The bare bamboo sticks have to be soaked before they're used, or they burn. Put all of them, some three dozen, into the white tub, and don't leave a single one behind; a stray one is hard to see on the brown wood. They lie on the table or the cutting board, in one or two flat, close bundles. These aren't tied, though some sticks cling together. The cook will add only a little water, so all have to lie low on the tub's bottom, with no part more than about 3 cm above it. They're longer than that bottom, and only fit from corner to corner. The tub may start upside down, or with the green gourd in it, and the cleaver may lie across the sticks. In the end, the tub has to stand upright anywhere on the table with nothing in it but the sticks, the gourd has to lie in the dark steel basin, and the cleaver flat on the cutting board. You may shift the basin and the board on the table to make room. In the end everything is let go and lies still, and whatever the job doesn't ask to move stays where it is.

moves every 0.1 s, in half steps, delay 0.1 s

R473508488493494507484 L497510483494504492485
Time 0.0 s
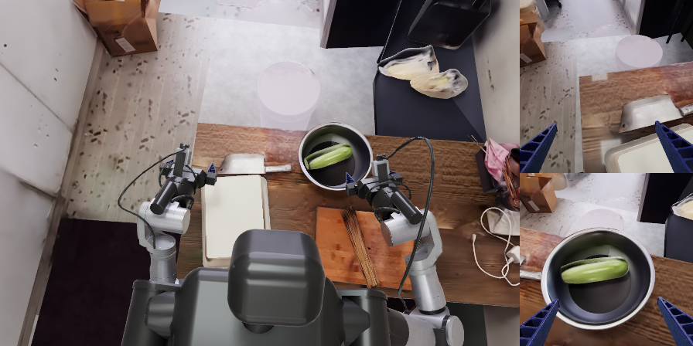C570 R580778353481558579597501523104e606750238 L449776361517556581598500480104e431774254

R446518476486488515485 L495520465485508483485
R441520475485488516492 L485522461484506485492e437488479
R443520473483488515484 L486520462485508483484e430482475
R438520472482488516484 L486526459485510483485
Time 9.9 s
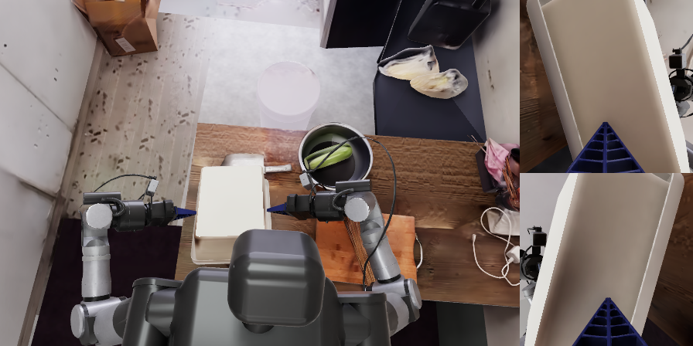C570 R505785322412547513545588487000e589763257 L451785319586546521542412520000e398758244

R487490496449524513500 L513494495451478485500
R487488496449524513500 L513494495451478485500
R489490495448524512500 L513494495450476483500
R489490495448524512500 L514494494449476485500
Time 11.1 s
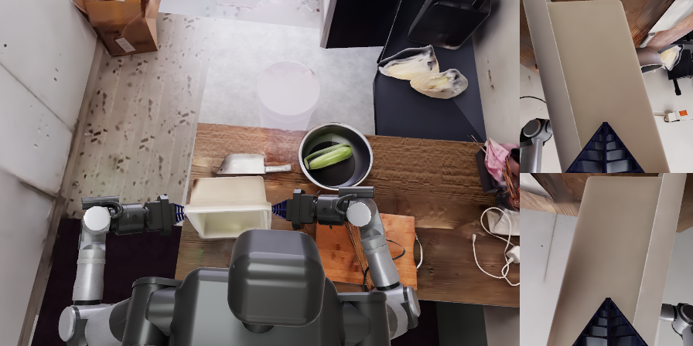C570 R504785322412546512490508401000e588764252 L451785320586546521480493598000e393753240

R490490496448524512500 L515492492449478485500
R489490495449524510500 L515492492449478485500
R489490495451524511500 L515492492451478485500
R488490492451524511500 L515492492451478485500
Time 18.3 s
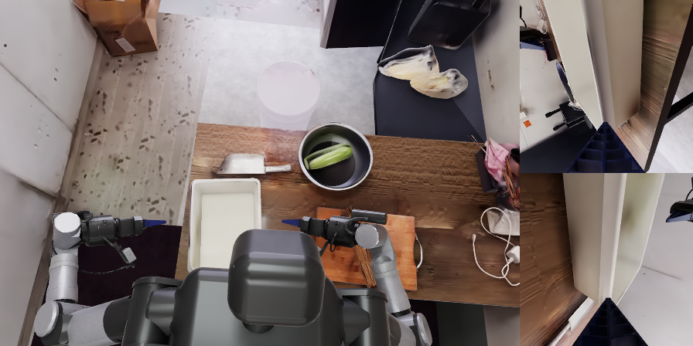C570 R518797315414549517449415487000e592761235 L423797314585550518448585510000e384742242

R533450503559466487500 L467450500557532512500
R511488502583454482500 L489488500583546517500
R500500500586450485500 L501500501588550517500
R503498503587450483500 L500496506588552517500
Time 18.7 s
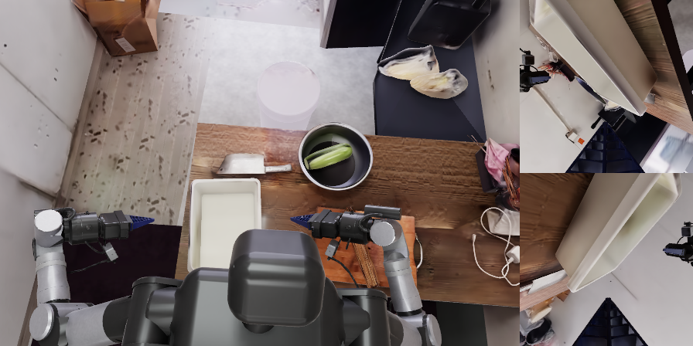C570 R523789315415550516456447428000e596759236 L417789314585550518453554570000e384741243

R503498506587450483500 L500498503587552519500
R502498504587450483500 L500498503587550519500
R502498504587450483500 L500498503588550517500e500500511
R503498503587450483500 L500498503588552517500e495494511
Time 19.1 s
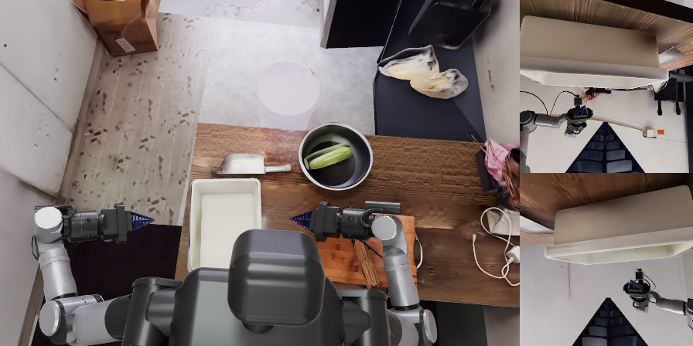C570 R523789315415550516484505401000e595760239 L417789314585550518481496598000e386744246

R502498504587450483500 L500502500586550520500
R502500504589448482500 L500500500587550519500
R503500503589448482500 L501498501590552518500
R501498501587450483500 L502498504588552520500e494492503
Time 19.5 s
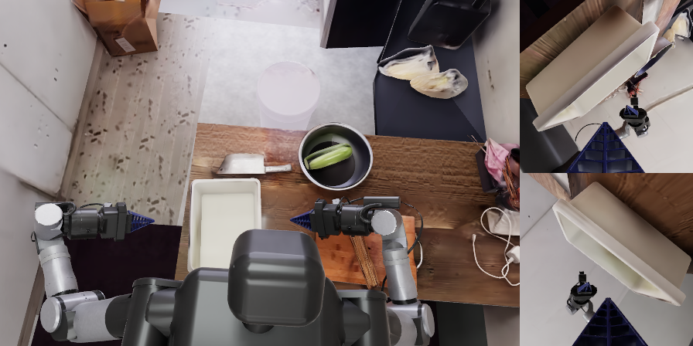C570 R523789315415550516525566429000e594761243 L417789314585550519523435572000e386744248

R500498503587450483500 L503498503587552519500e492486500
R500498503589450482500 L500500497586552520500
R501498501548472490500 L500502497547528511500
R501498501510494498500 L500500500509504503500
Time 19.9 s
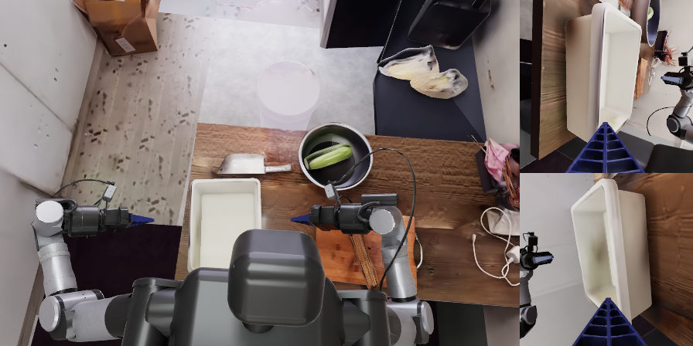C570 R523789315415550517550587493000e594761244 L417789314585550518549413509000e385744248

hold
hold
hold
R531502493502498486514
R560506485505494472511
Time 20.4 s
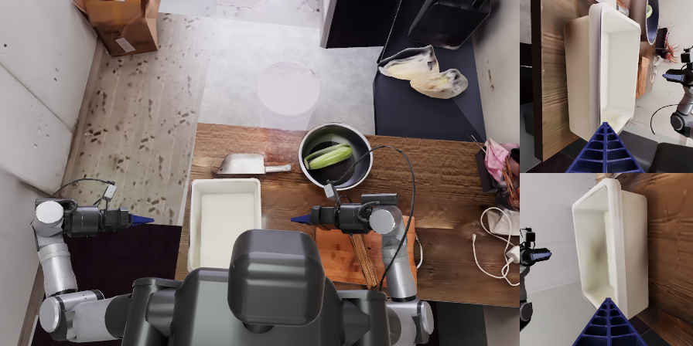C570 R524789315416551517552586496001e595760244 L417789314585550519550413507000e385744248

R545504490505496480507
R542504487505496480511
R562508481506494470511
R546504489505496477506
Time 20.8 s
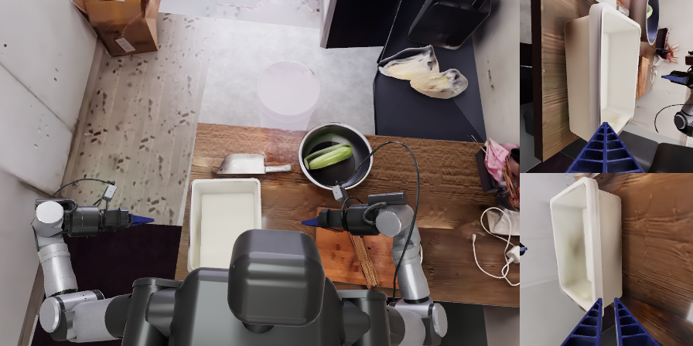C570 R535790312426565516566575502017e601755243 L417789314585550519550413507000e386744248

R545504487505494480512
R562508481506492470512
R546506489504496479507
R542504487505496480513
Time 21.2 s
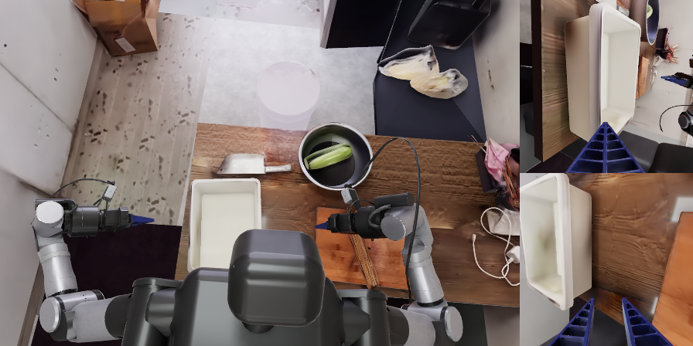C570 R546791309438577516579561508032e607749242 L417789314585550519550413507000e386744248

R560506483506494470512
R545504487504494479506
R545504487505494480512
R563506482506494470511e528456479
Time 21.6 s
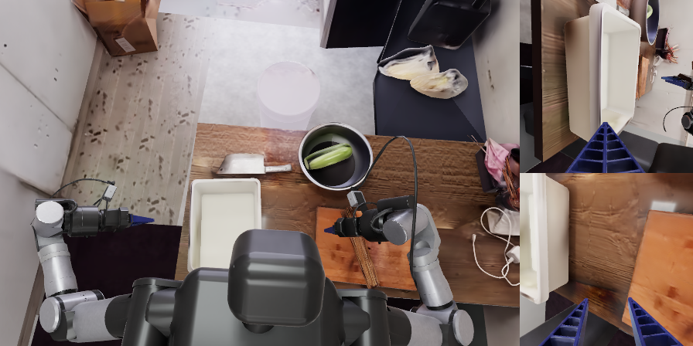C570 R555792307450585517586549512045e610744240 L417789314585550519550413507000e386744248

R543504486504496479506e524460487
R542504487505496480512
R563506482506494470512
R545504487504494479506
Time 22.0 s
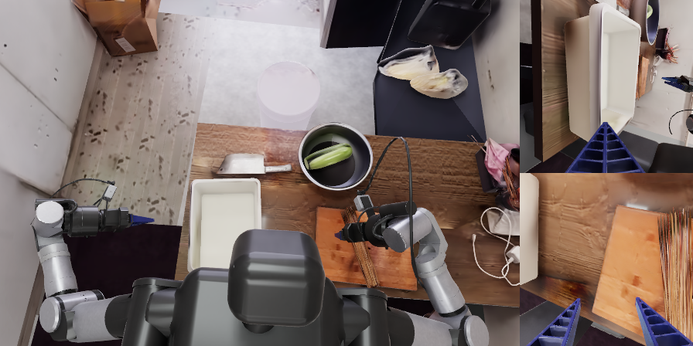C570 R569793304468593519594528518064e614737236 L417789314585550519550413507000e386744248

R536502488504494481512
R548504487505494477512
R546504486504496479507e511468480
R525502491502498489500e510474487
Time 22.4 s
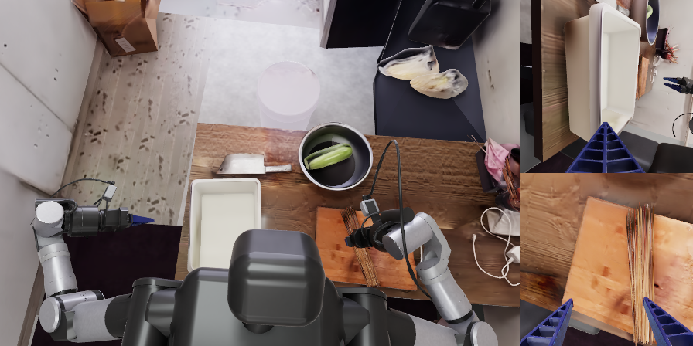C570 R576794302479596521596516522075e616733233 L417789314585550519550413507000e386744248

R521502492503498491511
R525502494502496489511
R524502492502496489506
R520500494501498490500
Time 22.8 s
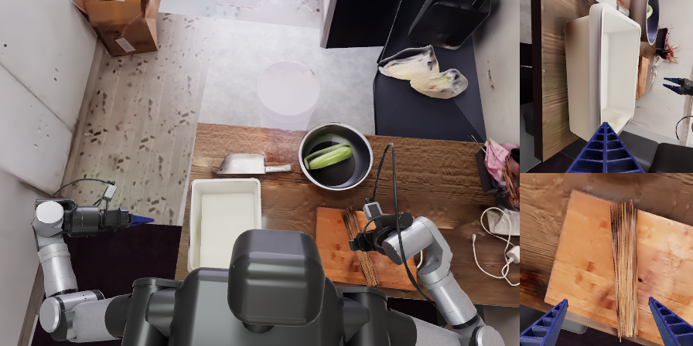C570 R582794300487597523597507524086e617730231 L417789314585550519550413507000e386744248

R515500495501498493500
R514500497501498493500
R514502494501500493500
R514502494501498493500
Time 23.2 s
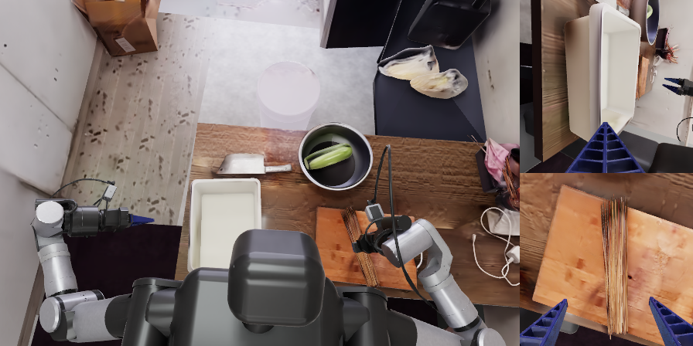C570 R584794299492597523597502525086e617729229 L417789314585550519550413507000e386744248

R513502495
R507500498
Re504490501
Re504490501
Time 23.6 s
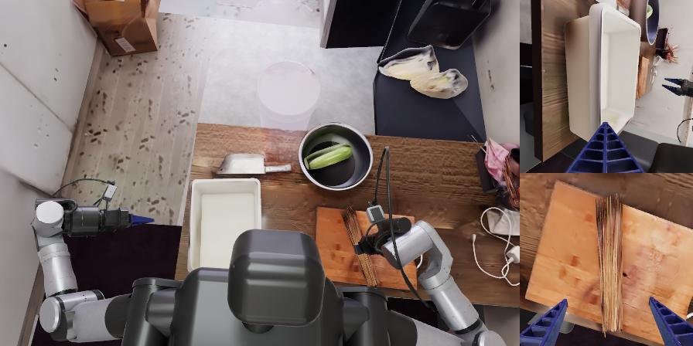C570 R586794299493597524597500526086e617728228 L417789314585550519550413507000e386744248

hold
hold
hold
R501530499504500501495
R503560500510500501495
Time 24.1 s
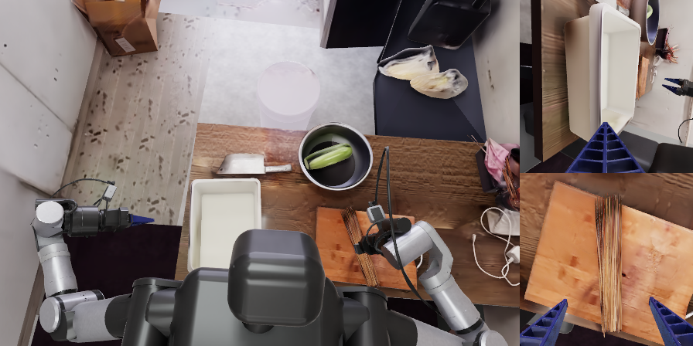C570 R586795300494597525597500526086e617728228 L417789314585550519550413507000e386744248

R501566493509502503500
R500566494507502504494
R501564496507500504494
R503558494507500504500
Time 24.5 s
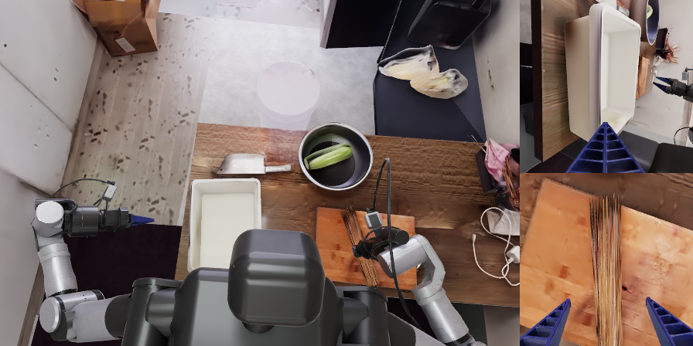C570 R587808300492594532597499526079e612733220 L417789314585550519550413507000e386744248

R503540494
R501532496501502501500
R500530500
R499528499
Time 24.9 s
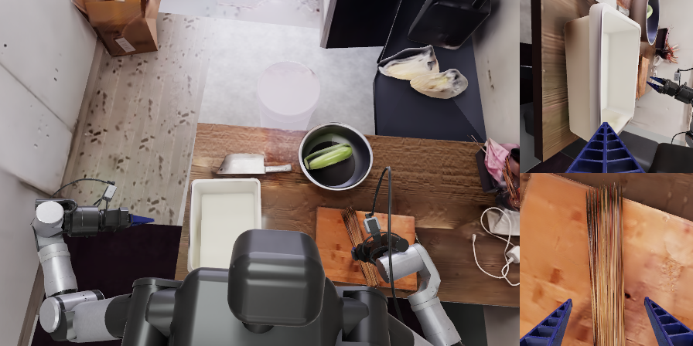C570 R587817299491593535597500525077e609737216 L417789314585550519550413507000e386744248

R500520500
R499516501
R499514501503498500500
R499514501
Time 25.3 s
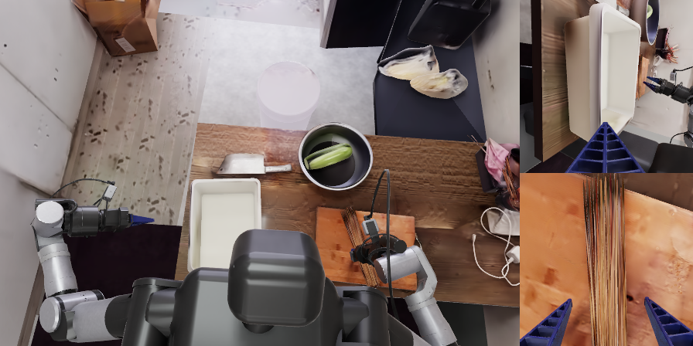C570 R587821299491593536597500525077e608738216 L417789314585550519550413507000e386744248

R501516499
R499516499
R499508501
hold
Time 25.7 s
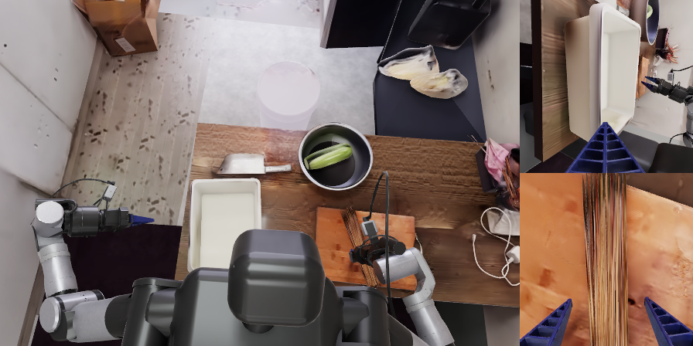C570 R587823299491593536597500526077e607740216 L417789314585550519550413507000e386744248

hold
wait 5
R500508500
R500516500
R499516499
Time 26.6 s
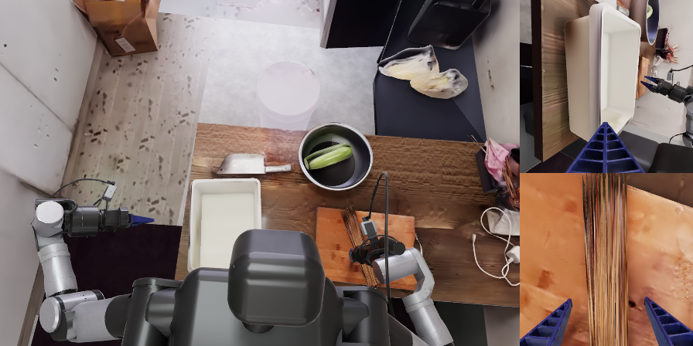C570 R587825299491593536597500526077e606740216 L417789314585550519550414507000e386744248

R500514500
R500508500
R501508499
R500512500
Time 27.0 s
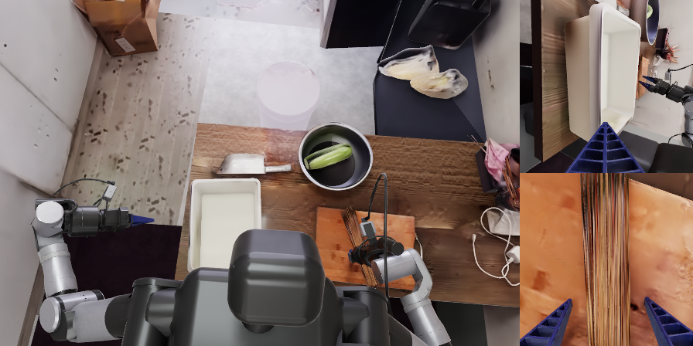C570 R587827299490593536597500526077e606741216 L417789314585550519550414507000e386744248

R500512500
R500504500
R500502497
R500502497
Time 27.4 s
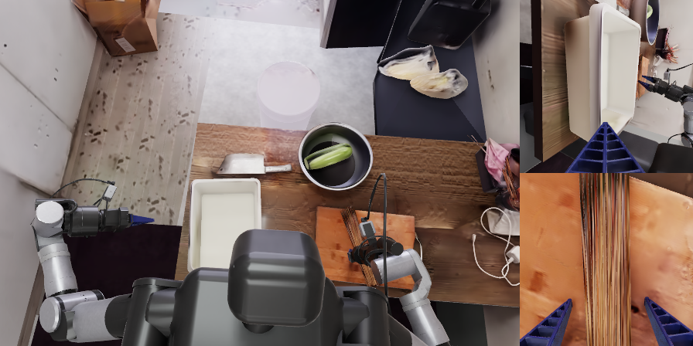C570 R587828300490593537597500526077e605742216 L417789314585550519550414507000e386744248

R500502497
R500502497
R500502497
R500502497
R500502497
R500502497
R500502497
R500502497
R500502497
R500502497
R500502497
R500502497
R500502497500502500460
R500502497500502500460
R501502496499500499460
R501502496499500499460
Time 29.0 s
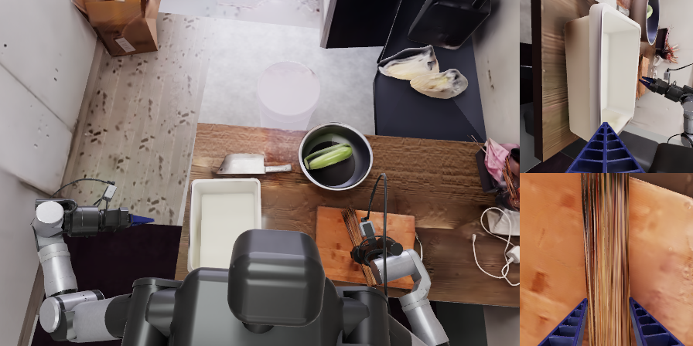C570 R587828300491592537597500525039e605742216 L417789314585550519550414507000e386744248

R501502496499500499461
R501500496499500499461
R501500496500500500462
R501488496
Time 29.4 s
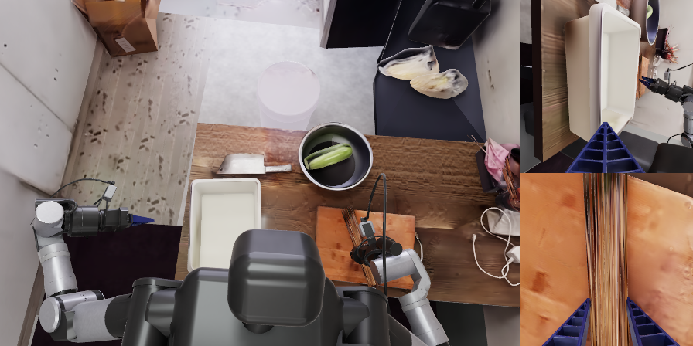C570 R587828300491592537597499526038e605742216 L417789314585550519550414507000e386744248

R501476499
R494452503
R487436505
R472436501
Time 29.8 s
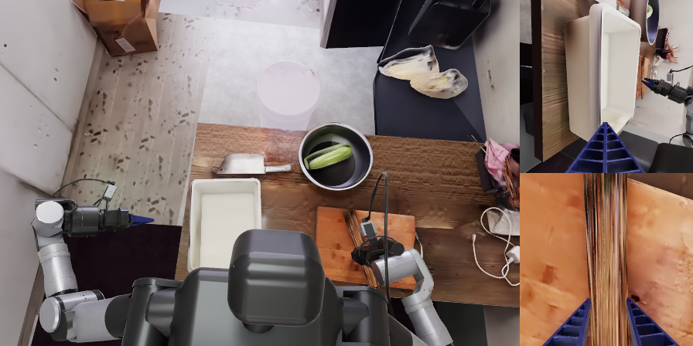C570 R586822298491593536597500525038e606740215 L417789314585550519550414507000e386744248

R459442497
R472464501
R492486506
R503494506
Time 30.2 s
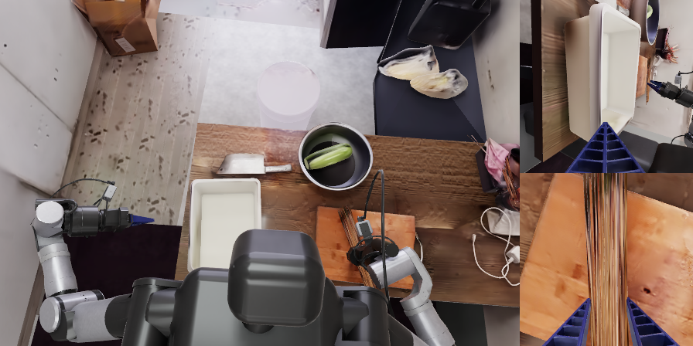C570 R581814297490593536597500525038e607738214 L417789314585550519550414507000e386744248

R500494506
R500494506
R500496506
R502496504
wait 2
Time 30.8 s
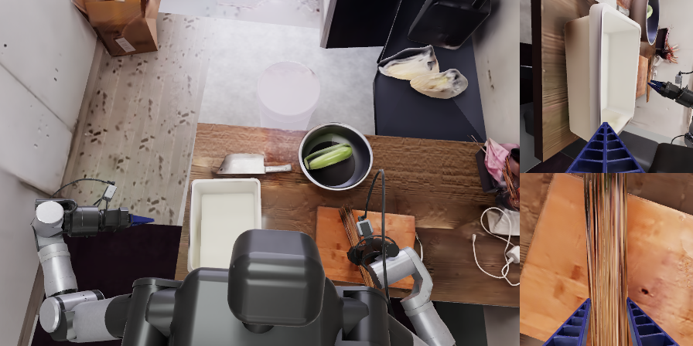C570 R581814297491593537597500525038e607738215 L417789314585550519550414507000e386744248

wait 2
R483490509499498501490
R465480517497496503490
R450470527499492504490
R443468529499490504490
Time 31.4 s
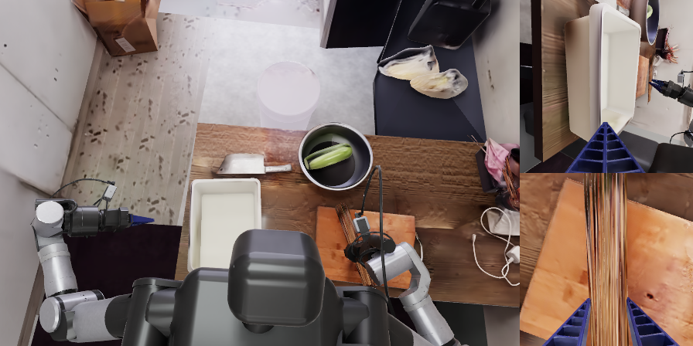C570 R577811300489593535596501527038e608739219 L417789314585550519550414507000e386744248

R444468530500492503490
R441470527502492504490
R437472526500490506490
R438474525497490506490
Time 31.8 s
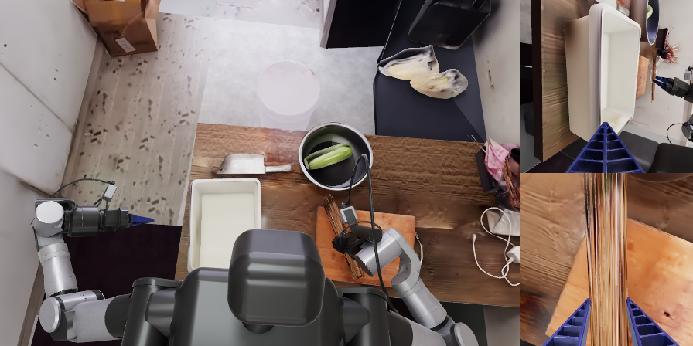C570 R564804306484593534594504533038e609744233 L417789314585550519550414507000e386744248

R437478523499492504490
R433482522499492504490
R434484518499492504490
R434488518499492504490e489504570
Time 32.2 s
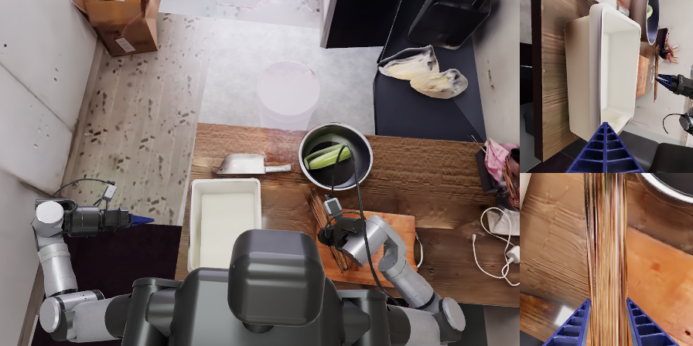C570 R552800310480593532593507537038e607749245 L417789314585550519550414507000e386744248

R430494513499494504490e488500571
R434496512499494504490
R432498511497492503490
R431500509497494503490e472504565
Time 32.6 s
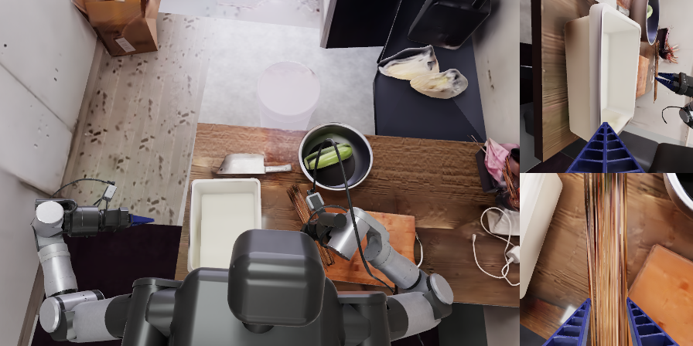C570 R537798313475592530591511541038e602751260 L417789314585550519550414507000e386744248

R432500508499494504490e478496562
R435500508500492503490
R430500511499492504490
R432502508497494503490e464498556
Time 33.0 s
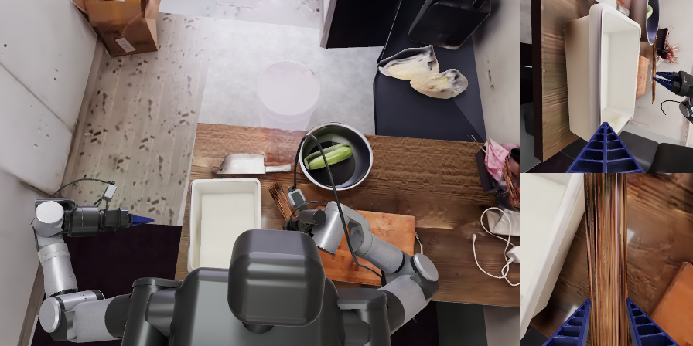C570 R522798315471592527588515545038e595752271 L417789314585550519550414507000e386744248

R435502508499496501490e466490556
R432500505499492501490
R432500505499492504490
R434502503497494503490
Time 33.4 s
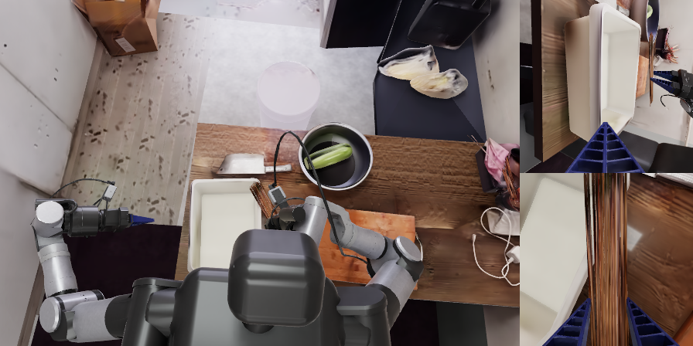C570 R510798316468591525586517548038e587752280 L417789314585550519550414507000e386744248

R431502501e455488545
R434502501499496501490e459482547
R433502498500494500490
R432504494499494501490
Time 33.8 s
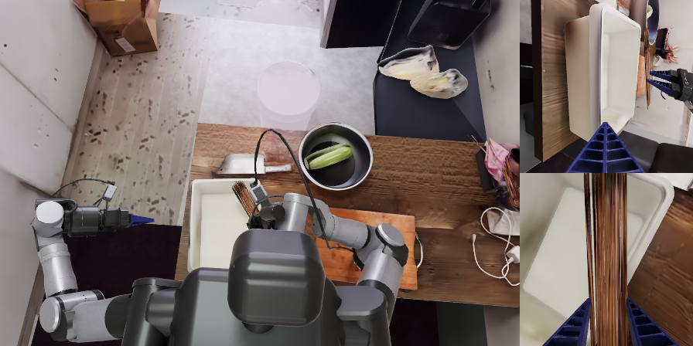C570 R496798316466591523585519549038e577752288 L417789314585550519550414507000e386744248

R435502494499494501490
R440502496e454486528
R445502495500496500490e461480529
R455502496
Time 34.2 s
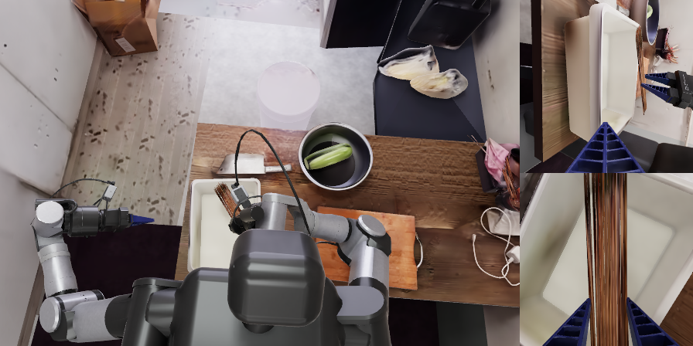C570 R482798315464591522583521552038e567751293 L417789314585550519550414507000e386744248

R463502495499496501490
R472502498
R477502498e485482516
R480500498e488478519
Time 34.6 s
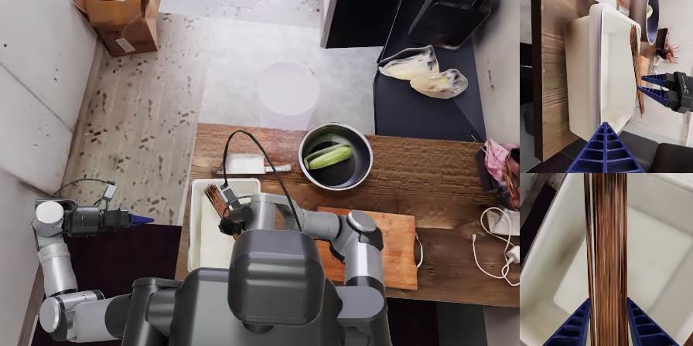C570 R475799314462590520582522553038e561750295 L417789314585550519550414507000e386744248

R486500500
R487502499
R484502496
R486502498500498500490
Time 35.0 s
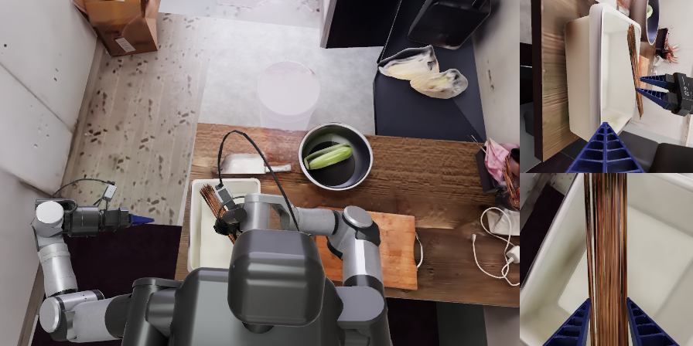C570 R472799314462590520582522553038e559747298 L417789314585550519550414507000e386744248

R486502498e493482513
R493502499e499482513
hold
hold
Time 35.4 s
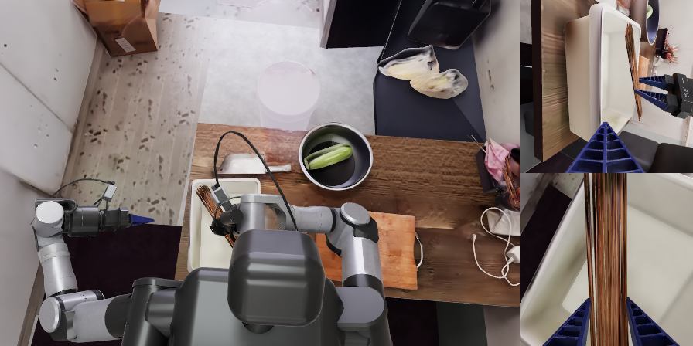C570 R470799314462590520581522554038e558746299 L417789314585550519550414507000e386744248

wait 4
R503530500501498499490
R506560500503496494490
R510548498
R504544498504500493490
